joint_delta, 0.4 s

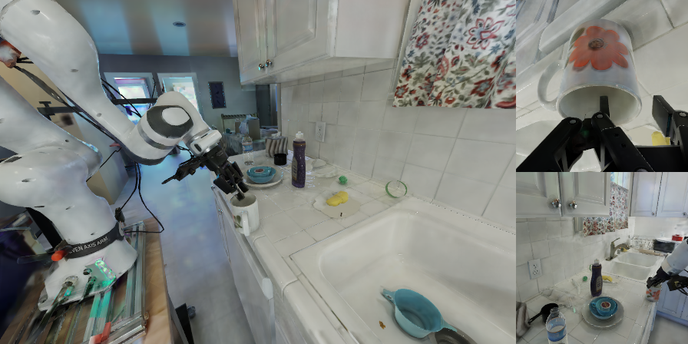R joints -12 -22 -12 -163 -66 164 80, 413 -155 106, 39 -38 -84, 68 73 -2, 46. Camera 217 -603 376, 46 80 -38, 85 -52 -7

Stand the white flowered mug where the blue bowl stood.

R479565511534441541558499
